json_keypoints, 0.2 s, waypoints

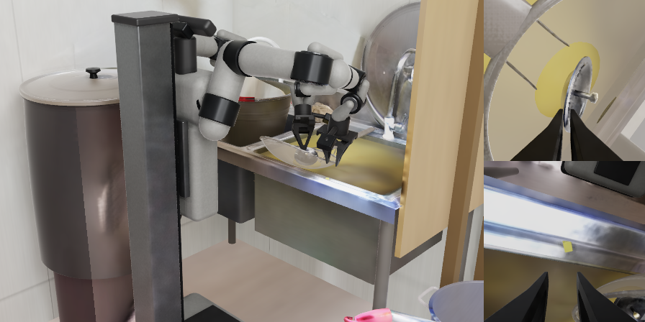R 280 -283 347, 0 13 -99, -30 95 12, 25. L 397 -80 309, -40 -40 -83, -58 -59 56, 6. Camera -1024 -1238 954, 66 67 -36, 71 -70 0
{"right": {"points": [279.3, -297.7, 465.6, 286.8, -303.9, 343.9, 273.1, -261.3, 349.2]}, "left": {"points": [444.2, -32.0, 408.6, 389.0, -87.6, 316.7, 404.3, -72.2, 302.0]}}

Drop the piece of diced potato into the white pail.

{"right": {"points": [279.2, -297.8, 464.8, 286.2, -303.9, 343.1, 272.7, -262.2, 348.3]}, "left": {"points": [444.4, -31.2, 406.1, 389.1, -85.6, 314.0, 400.6, -74.1, 302.5]}}
